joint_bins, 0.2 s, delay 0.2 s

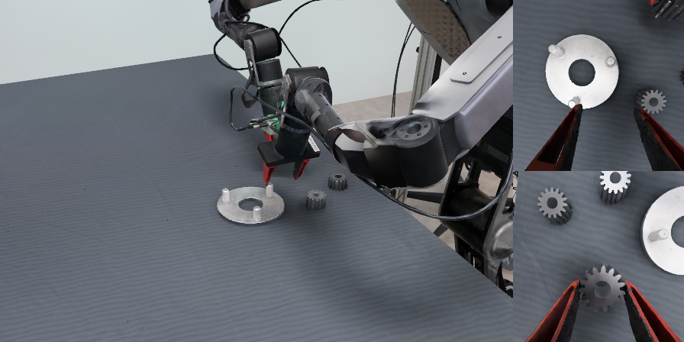R joints 10 129 -39 -29 -70 -8, 243 -162 65, -6 34 -94, 99 15 -1, 42. L joints -19 162 -61 28 75 -9, 319 -19 86, 0 -34 -94, -100 4 -2, 60. Camera 810 889 685, -38 -78 -49, -90 43 0

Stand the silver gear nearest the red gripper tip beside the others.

120 131 121 124 130 123 64 128 128 128 128 128 128 154
